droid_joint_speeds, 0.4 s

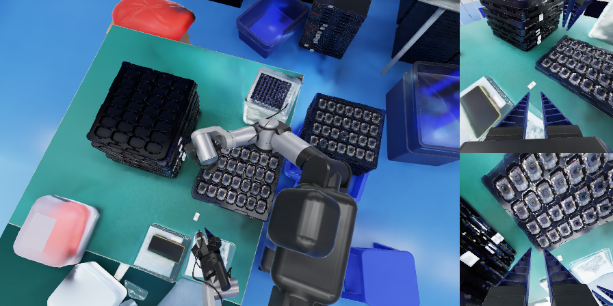R joints -56 -38 26 -88 -56 107 71, 427 -185 154, 0 0 -100, -85 53 0, 26. L joints -26 69 -51 -128 26 27 59, 361 83 136, 53 -63 -57, -77 -64 -1, 26. Camera 228 58 1381, 10 -27 -96, -95 -30 -1

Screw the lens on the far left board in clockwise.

done
